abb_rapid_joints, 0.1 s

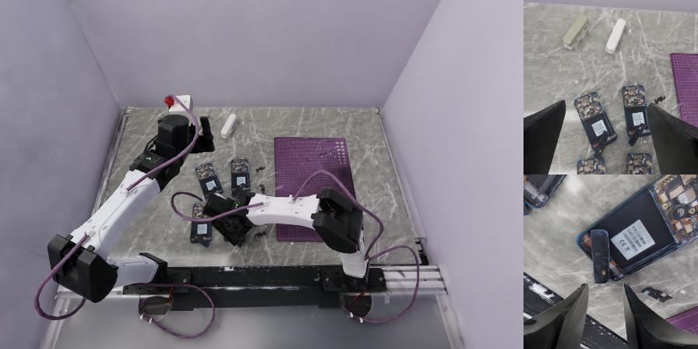R joints 70 112 80 -44 6 20, 138 65 45, 19 22 -96, 76 -64 0, 37. L joints -25 72 66 -20 -16 -15, 367 182 277, 91 -11 -40, -6 -99 13, 86. Camera -181 10 954, 52 -3 -85, -1 -100 3
T_ROB_R: MoveAbsJ [70.1,112.5,80.4,-43.6,5.5,19.9], vmax, fine, tool0;
T_ROB_R: g_MoveTo 36.6;
T_ROB_L: MoveAbsJ [-25.0,71.8,65.9,-20.0,-16.2,-15.4], vmax, fine, tool0;
T_ROB_L: g_MoveTo 86.0;

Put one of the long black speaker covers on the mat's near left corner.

T_ROB_R: MoveAbsJ [70.1,112.6,81.0,-43.7,5.5,19.7], vmax, fine, tool0;
T_ROB_R: g_MoveTo 35.8;
